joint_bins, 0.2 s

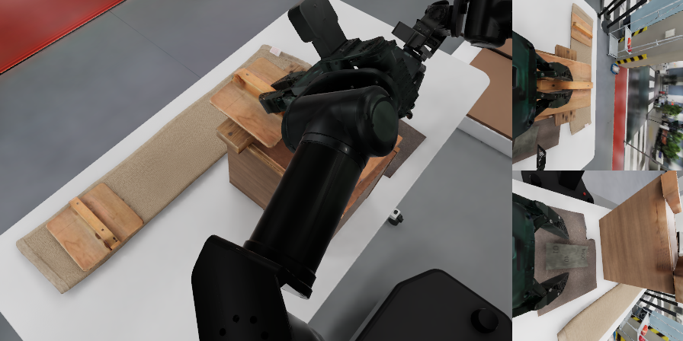R joints -36 -55 52 -78 -23 4 58, 460 -233 37, 11 68 -72, 99 -16 -1, 83. L joints -68 31 -73 -112 111 16 86, 545 23 252, 75 0 -67, 2 -100 3, 19. Camera 234 389 780, 36 -38 -85, -73 -68 0

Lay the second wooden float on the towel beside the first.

127 124 127 124 126 130 129 223 123 129 123 128 131 125 128 0
